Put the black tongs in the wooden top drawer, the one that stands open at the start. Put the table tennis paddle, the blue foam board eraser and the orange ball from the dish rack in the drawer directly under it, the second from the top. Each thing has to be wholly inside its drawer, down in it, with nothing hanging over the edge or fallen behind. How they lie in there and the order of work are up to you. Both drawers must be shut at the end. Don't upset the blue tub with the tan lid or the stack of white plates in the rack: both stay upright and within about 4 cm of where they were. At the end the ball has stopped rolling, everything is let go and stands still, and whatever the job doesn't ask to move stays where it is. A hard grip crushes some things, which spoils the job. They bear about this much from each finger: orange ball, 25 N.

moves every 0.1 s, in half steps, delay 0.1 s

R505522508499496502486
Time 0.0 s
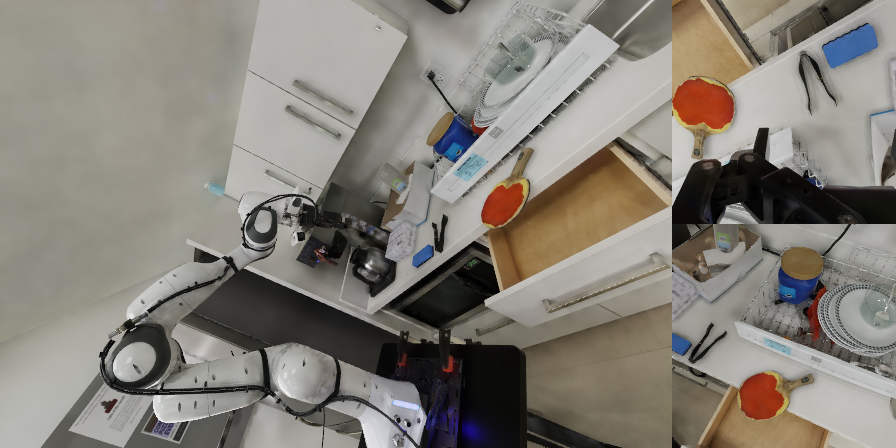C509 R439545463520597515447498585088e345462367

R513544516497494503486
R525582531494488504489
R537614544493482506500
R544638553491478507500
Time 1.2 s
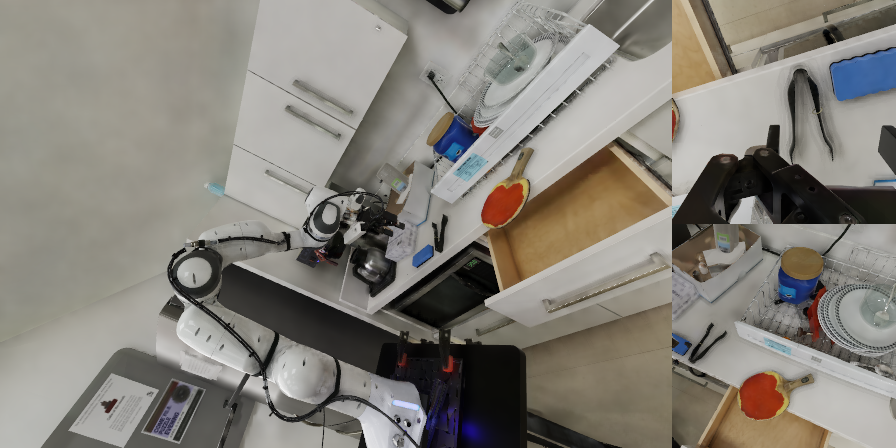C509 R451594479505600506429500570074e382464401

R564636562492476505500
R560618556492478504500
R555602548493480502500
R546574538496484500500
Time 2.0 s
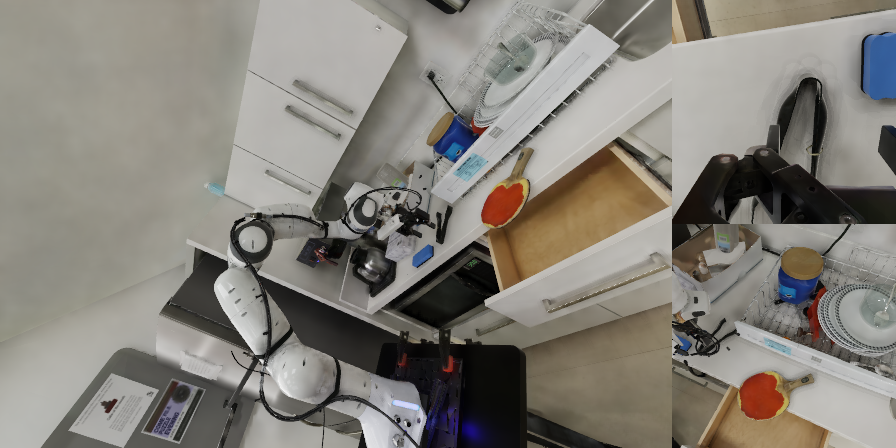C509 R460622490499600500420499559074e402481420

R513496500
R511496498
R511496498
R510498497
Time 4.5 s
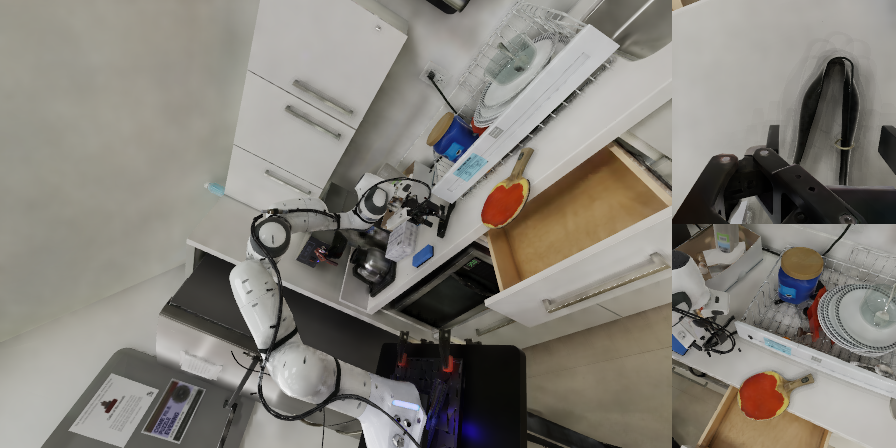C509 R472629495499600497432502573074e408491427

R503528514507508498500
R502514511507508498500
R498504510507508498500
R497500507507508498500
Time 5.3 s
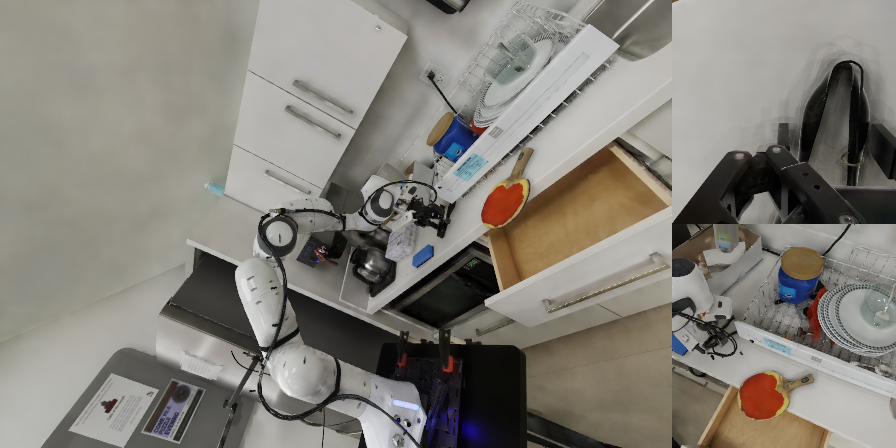C509 R472633495499600497432502573057e410495429

R492500504507506498460
R492500504507506498460
R493502502507506498467
R492502499504506500473
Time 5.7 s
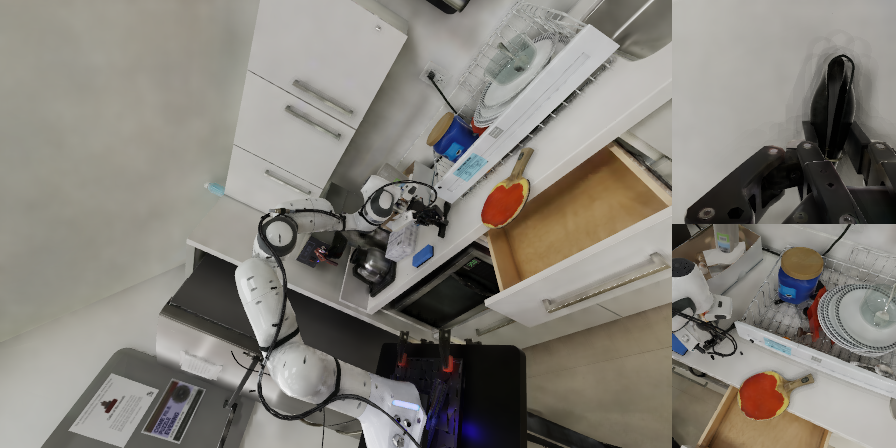C509 R472633496499600498432501573028e410494429

R490502498504506500473
R490502498503504499473
R490502498
R490502498
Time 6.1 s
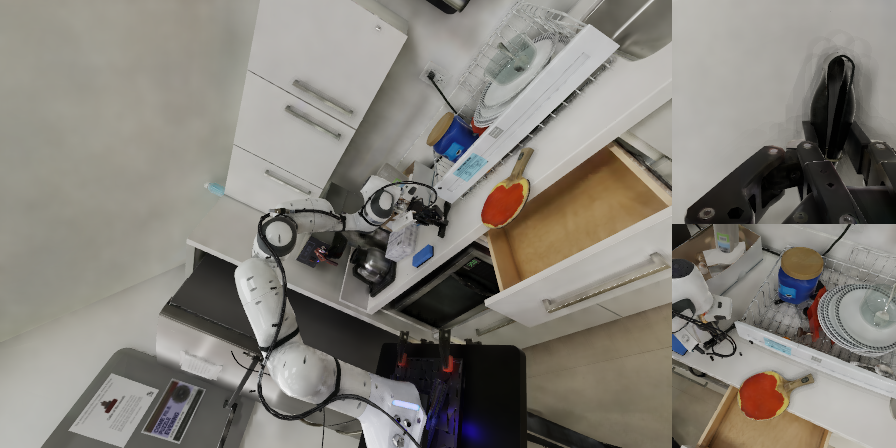C509 R472633496500600499433501574028e410494429

R491502497
R491502497
R491502497
R493502497
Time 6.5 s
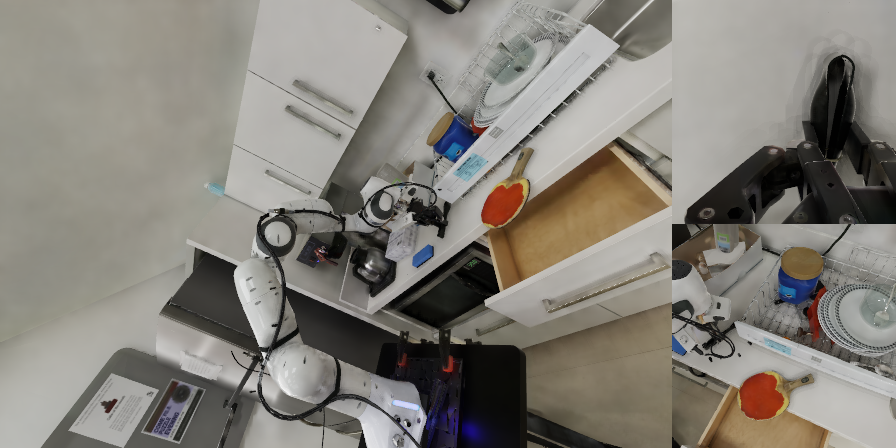C509 R472633496500600500434500575028e409494429

R495502496
R497502497
R497502497
R497502497
R497502497
R499502497
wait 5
R489480490
R481458482
R464432454500502500490
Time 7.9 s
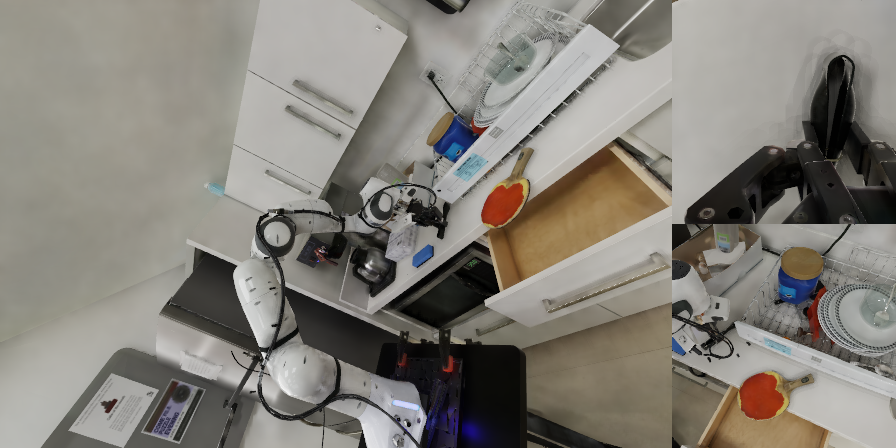C509 R471633495500600500434500575028e408492428

R452408433500506500490
R450400394503510499490
R450404364503514497490
R470416335504518495490
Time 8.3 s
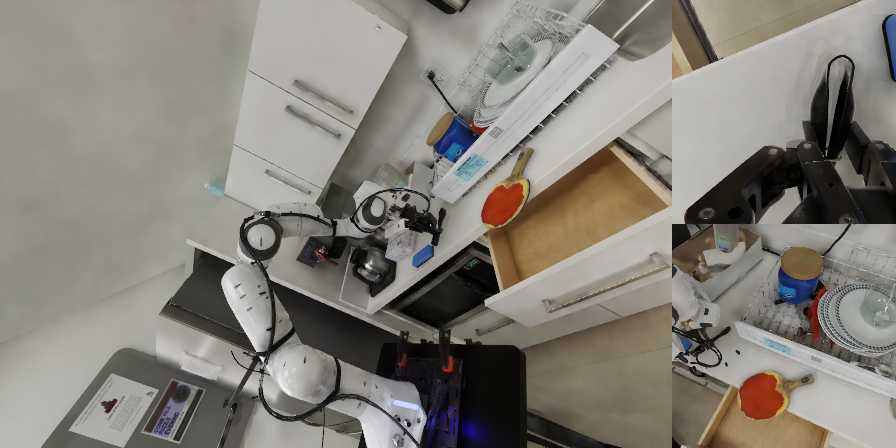C509 R463627485498600497436501577028e404484422

R490426321507520494490
R529436323507520494490
R562442333509518493490
R601450354507516492490
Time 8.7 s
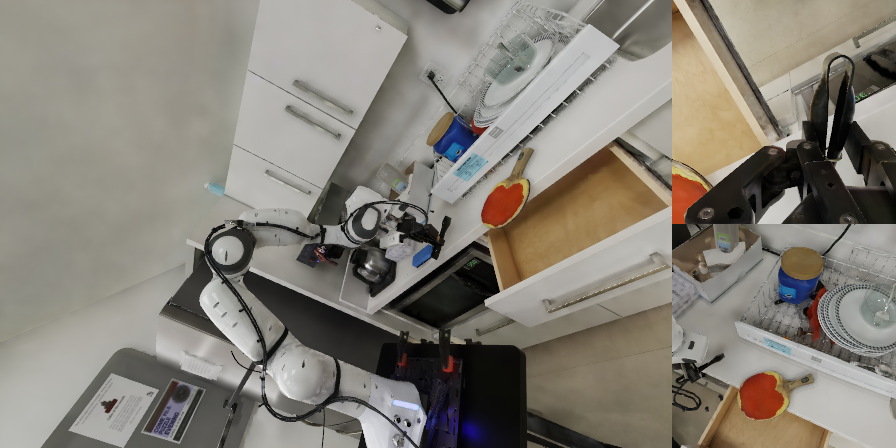C509 R461621457497600496446501584028e398473410

R627458370507514492490
R647466386507512492490
R657472394507512494490
R668476398505510493490
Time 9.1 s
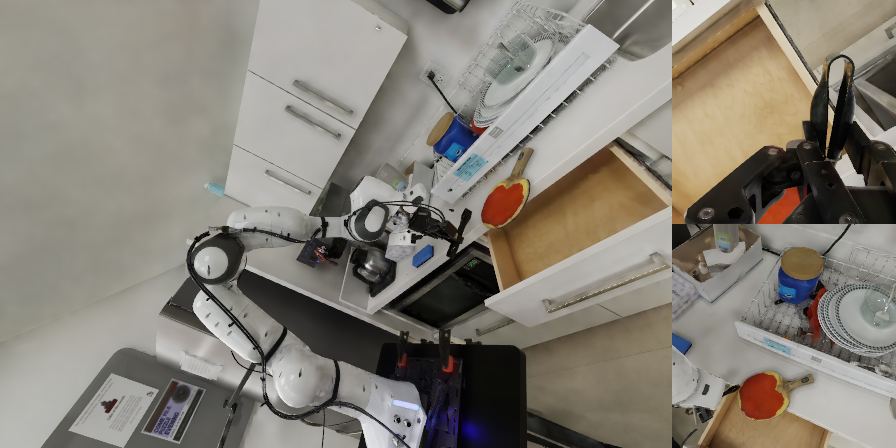C509 R475617434498600498455501589028e399471401

R672482398501510496490
R677488397501510498490
R679492396501510498490
R677506402503510499490
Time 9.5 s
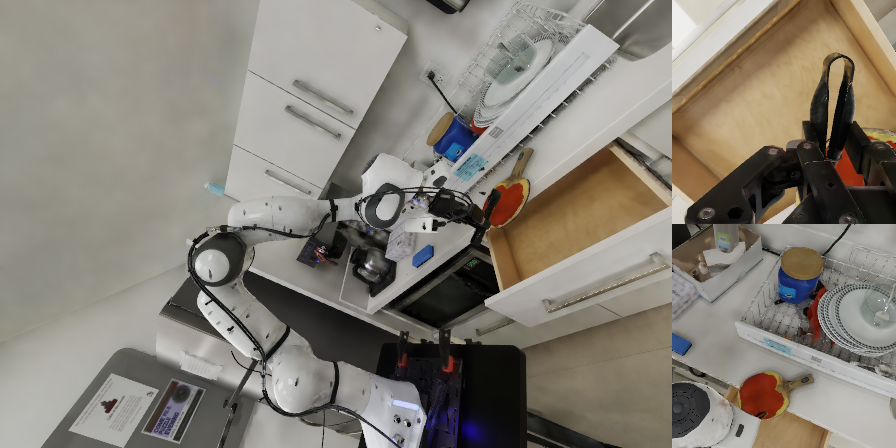C509 R495615416500600499463501593028e407474397

R672518404503510499490
R653556427501506498490
R635588446501504498490
R607630476
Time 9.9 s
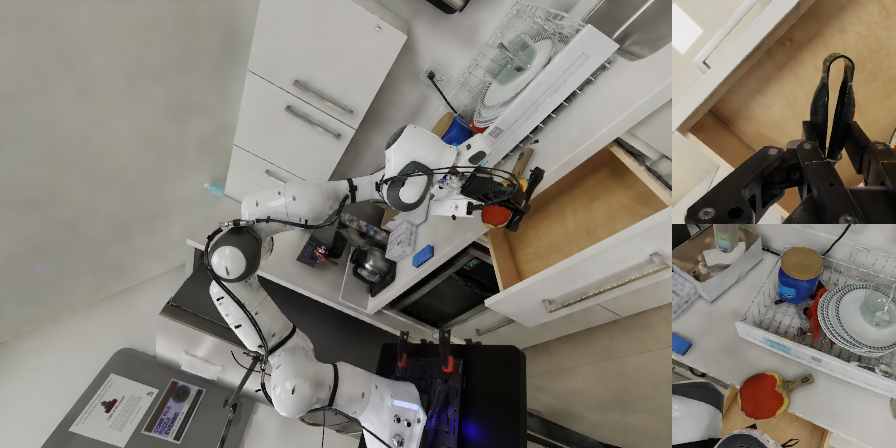C509 R513619400500600499470501595028e418483394

R590660499
R579664512503496497490
R575660517504494495490
R569640515505494493490
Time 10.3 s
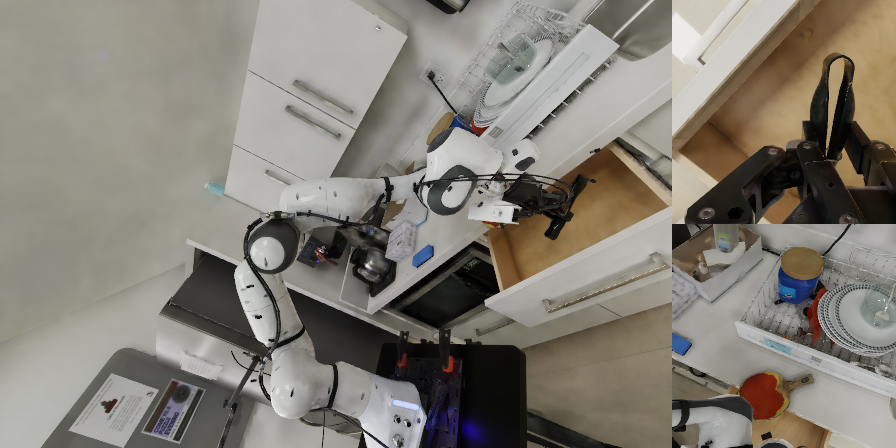C509 R518641397496600498472501596028e430499396

R566622512505496491490
R560600510506496489490
R559582509506496489490
R554566509505496491490
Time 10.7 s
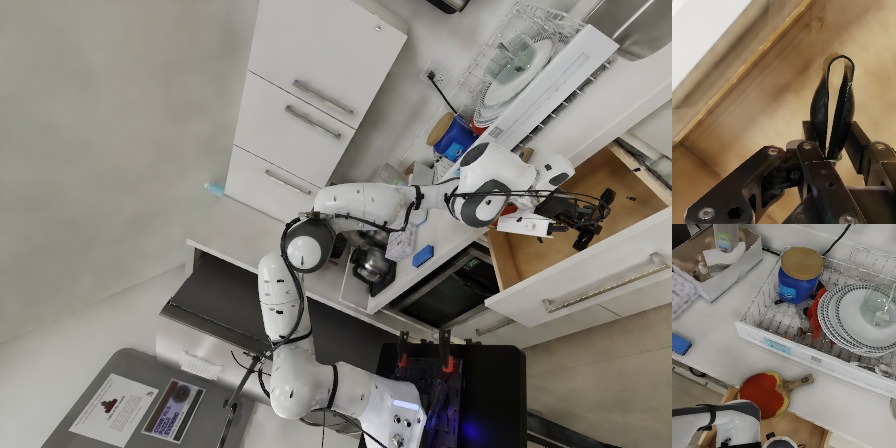C509 R520661398496600497471501596028e437514397

R554556509505496491490
R552544511505496491490
R550538510506496489490
R545524510508498490490
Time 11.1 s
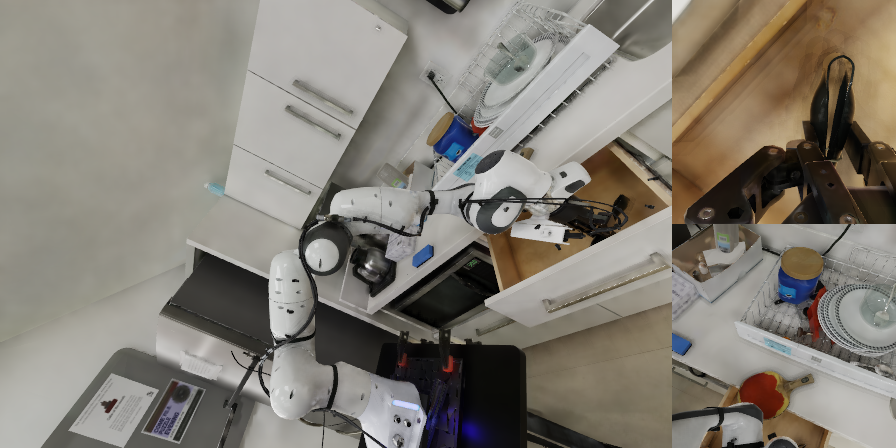C509 R521670398496600497471502596028e440522397

R540512508507498492490
R538502508507498492490
R536496507507498492490
R531494507507498492535
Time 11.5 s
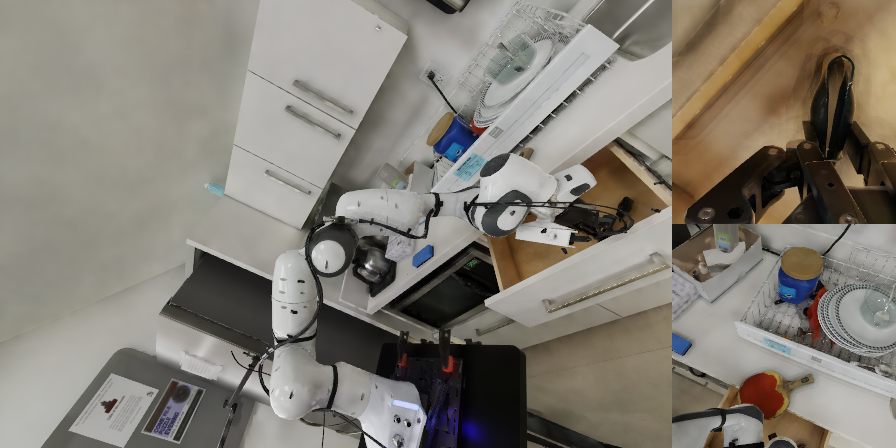C509 R521673397496600497471502596028e440525397

R529494509507496492535
R529494509505496491535
R529494509505496491526
R527494508505496493517
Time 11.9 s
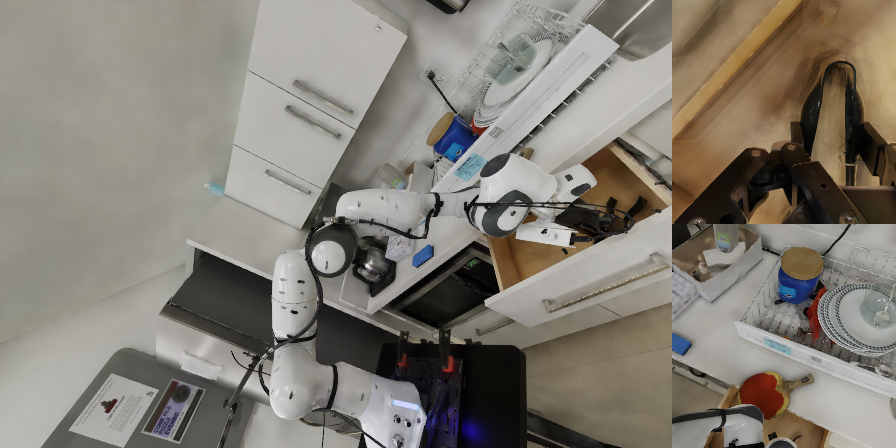C509 R522673397497600497471502596049e440525396

R527494508505496493509
R527496508505496493500
R525496507505498493500
R520496503504498495500
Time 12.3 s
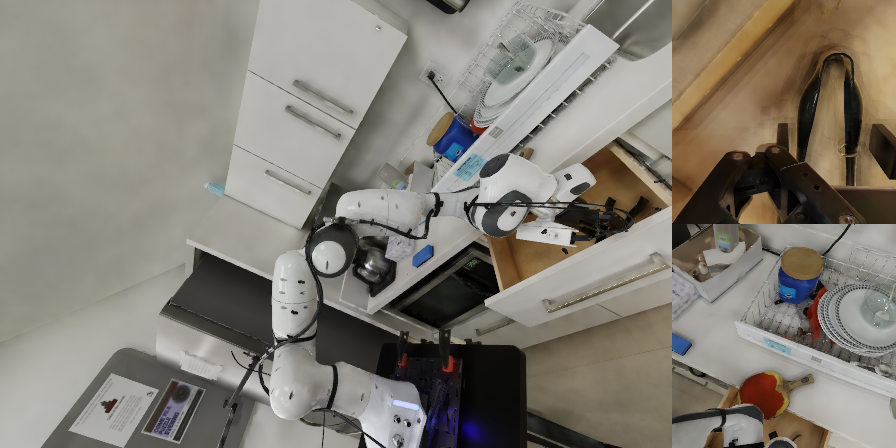C509 R523673398499600498470501595062e440525396

R515498501
R509500499
R504502501
R501504503
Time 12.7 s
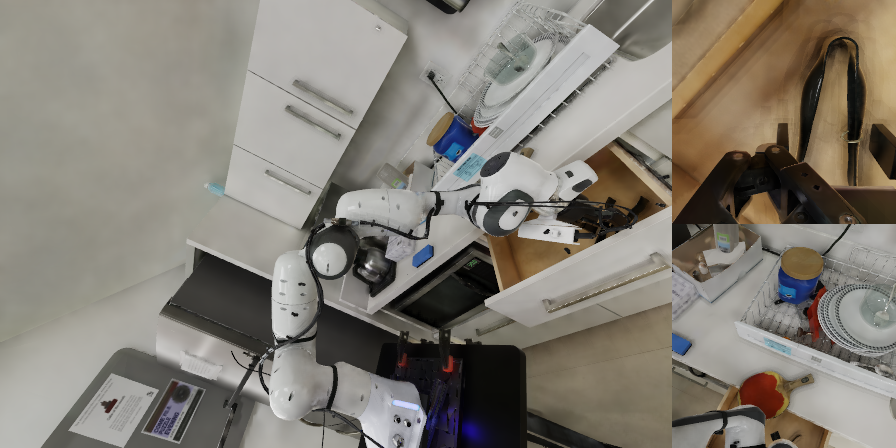C509 R525672398501600500470500595062e441525395

R499504502
hold
hold
hold
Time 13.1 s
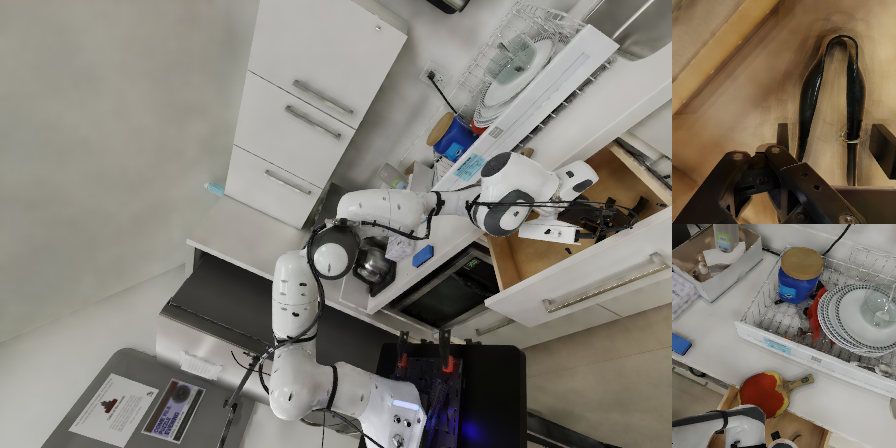C509 R525673399501600500470500595062e441526395

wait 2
R498474499
R500450500
R498398499
R496352500
R479314488503506510500
